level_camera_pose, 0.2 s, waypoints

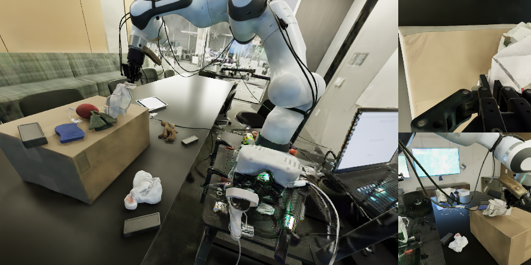R -317 219 728, -12 89 -43, -23 -45 -87, 10. Camera 627, 8 52 85, 99 -15 0
R421555432488589457477455413010

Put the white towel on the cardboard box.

R423565442485581443479441422000
